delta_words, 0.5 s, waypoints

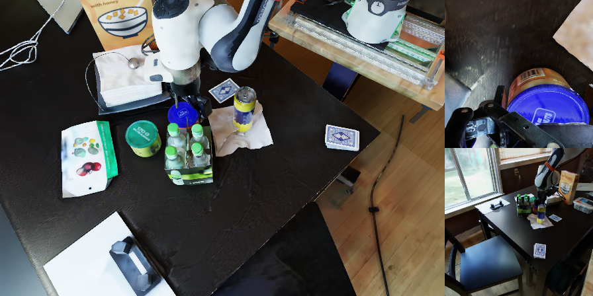R -95 684 476, 0 100 0, 77 0 -64, 87. Camera 731, 0 89 46, 100 0 0

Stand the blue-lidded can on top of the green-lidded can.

R right 2 up 11 away 1 tipaway 0 close 47
